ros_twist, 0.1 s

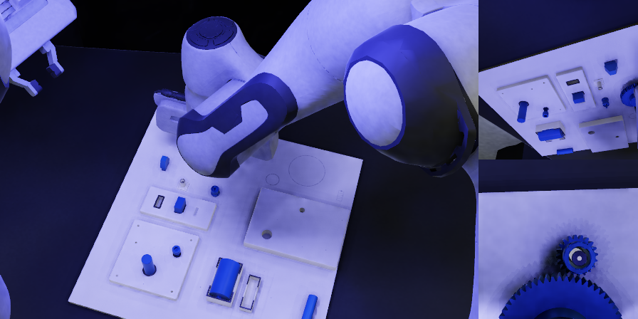R 474 81 42, -1 0 -100, -28 -96 0, 33. L 454 323 241, -40 -59 -71, 83 -56 0, 28. Camera -126 13 958, 54 3 -84, 5 -100 0

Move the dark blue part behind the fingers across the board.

right_twist: {linear: {x: -0.003, y: -0.002, z: -0.026}, angular: {x: 0.00, y: 0.00, z: 0.00}}
right_gripper: {position: 0.000}
left_twist: {linear: {x: 0.000, y: 0.000, z: 0.000}, angular: {x: 0.00, y: 0.00, z: 0.00}}
left_gripper: {position: 0.030}
